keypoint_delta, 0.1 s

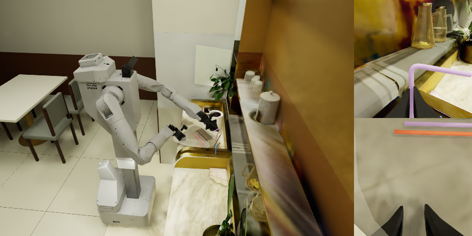R 63 1339 1625, 56 76 35, 53 0 -85, 25. L 317 1095 1432, 49 -2 -87, -87 0 -49, 4. Base. Camera 1355, 0 56 83, 100 0 0

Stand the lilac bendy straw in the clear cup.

R500502501497501499497501498 L492534504502499501494499496 B500500500
